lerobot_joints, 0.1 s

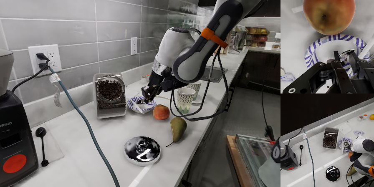R joints -12 5 -11 -146 -18 172 29, 503 -203 74, 32 -20 -93, 56 83 2, 24. Camera 363 493 413, 23 -89 -40, -96 -27 3
{"j1.pos": -12.3, "j2.pos": 5.0, "j3.pos": -11.2, "j4.pos": -146.3, "j5.pos": -18.2, "j6.pos": 172.2, "j7.pos": 29.5, "grip.pos": 27}

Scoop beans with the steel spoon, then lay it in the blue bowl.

{"j1.pos": -13.2, "j2.pos": 8.5, "j3.pos": -11.5, "j4.pos": -144.9, "j5.pos": -18.5, "j6.pos": 174.6, "j7.pos": 26.9, "grip.pos": 0}
